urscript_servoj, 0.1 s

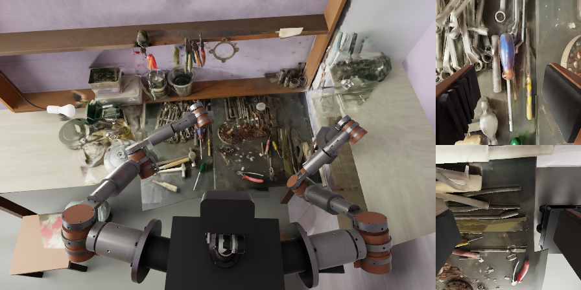R joints -52 97 137 -113 -39 131 38, 461 -447 184, 1 1 -100, -100 0 -1, 72. L joints -146 -92 146 -62 -24 89 -65, 650 133 163, 37 3 -93, 7 -100 0, 48. Camera -149 17 1300, 51 1 -86, 3 -100 0
servoj([-0.9140, 1.6978, 2.3834, -1.9772, -0.6783, 2.2832, 0.6609]) # right
rq_move(0) # right
servoj([-2.5432, -1.6113, 2.5530, -1.0817, -0.4222, 1.5449, -1.1352]) # left
rq_move(86) # left

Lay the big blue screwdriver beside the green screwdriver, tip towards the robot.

servoj([-0.9160, 1.6945, 2.3859, -1.9767, -0.6783, 2.2832, 0.6588]) # right
servoj([-2.5427, -1.6108, 2.5528, -1.0858, -0.4215, 1.5474, -1.1336]) # left
rq_move(89) # left
